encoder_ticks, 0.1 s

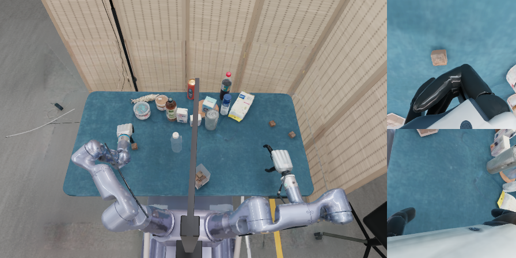R joints 7 -54 2 -103 -91 82 0, 327 -359 215, 31 53 -79, 90 11 43, 102, tips -16 72 136, -21 161 137, -27 79 86, -39 82 70, -56 79 65. L joints -58 -73 1 -88 8 52 26, 481 353 84, 7 -32 -94, 98 19 1, 57, tips 11 90 122, 28 139 140, 30 80 88, 41 82 68, 57 79 64. Camera -136 0 1289, 50 0 -87, 4 -100 2
2128,1436,2071,874,1008,2979,2044,102,-16,72,136,-21,161,137,-27,79,86,-39,82,70,-56,79,65,1385,1223,2061,1045,2137,2643,2346,57,11,90,122,28,139,140,30,80,88,41,82,68,57,79,64

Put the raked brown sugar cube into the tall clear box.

2128,1436,2071,874,1008,2979,2044,102,-16,72,136,-21,161,137,-27,79,86,-39,82,70,-56,79,65,1399,1198,2064,1041,2141,2675,2343,64,11,90,122,28,138,140,30,80,88,41,82,68,57,79,64
